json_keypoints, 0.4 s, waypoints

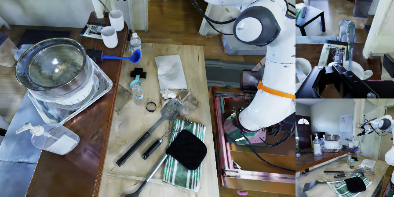R 705 -529 370, 87 -8 -48, -6 -100 5, 69. Camera 475 308 862, 4 -45 -89, -100 -9 0
{"arm": {"points": [599.9, -519.5, 427.6, 707.6, -484.6, 367.8, 702.0, -573.3, 372.2]}}

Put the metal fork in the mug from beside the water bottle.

{"arm": {"points": [594.5, -513.1, 432.3, 700.7, -468.7, 371.9, 696.5, -568.7, 373.9]}}
